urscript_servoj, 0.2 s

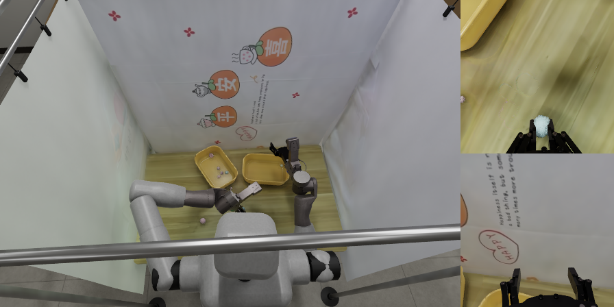R joints 10 9 2 -115 4 50 11, 573 -222 250, 95 17 -28, 17 -99 -3, 70. L joints -91 24 112 -114 -120 40 39, 321 -26 67, 17 -30 -94, -87 -50 0, 15. Camera -115 32 1295, 53 -1 -85, -5 -100 -2
servoj([0.1817, 0.1596, 0.0289, -2.0120, 0.0776, 0.8731, 0.1834]) # right
rq_move(0) # right
servoj([-1.5830, 0.4193, 1.9591, -1.9950, -2.0919, 0.7062, 0.6855]) # left
rq_move(201) # left

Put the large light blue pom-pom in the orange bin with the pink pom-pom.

servoj([-1.5878, 0.4241, 1.9579, -1.9954, -2.0919, 0.7103, 0.6813]) # left
rq_move(234) # left
